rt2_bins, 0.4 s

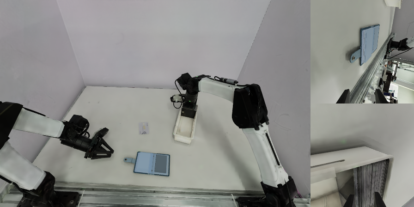R 494 -177 75, 41 -13 -90, 87 -25 43, 22. L 180 217 65, -7 -88 -47, -3 -47 88, 32. Camera -183 19 664, 76 0 -65, 2 -100 2

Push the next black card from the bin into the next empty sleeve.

0 128 128 127 128 128 128 195 128 128 128 128 128 128 170
